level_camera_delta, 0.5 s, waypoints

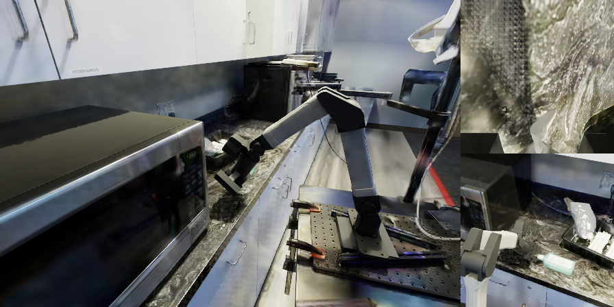R 11 468 768, -42 83 36, -72 -55 42, 22. Camera 500, -1 41 91, 100 1 0

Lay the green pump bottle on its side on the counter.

R497502505505499500478
